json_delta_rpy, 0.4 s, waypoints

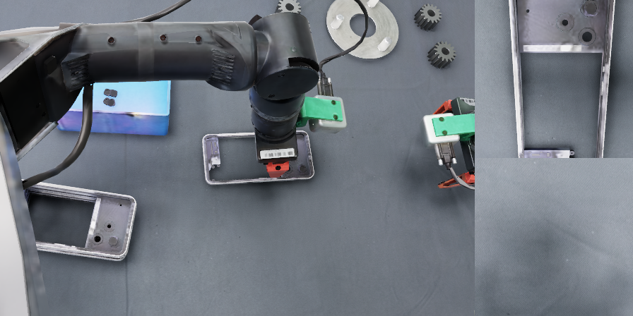R 372 -252 64, -1 19 -98, 100 -2 -1, 93. L 397 25 83, 1 -19 -98, -100 1 -1, 93. Camera 163 197 696, 31 -19 -93, -9 -98 17

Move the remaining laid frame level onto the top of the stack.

{"right": {"rotation": {"roll": -0.1, "pitch": -0.1, "yaw": -0.1}, "grip": 1.00}, "left": {"position": {"x": -1.1, "y": -20.0, "z": -34.3}, "rotation": {"roll": -0.2, "pitch": 0.9, "yaw": -0.2}, "grip": 1.00}}
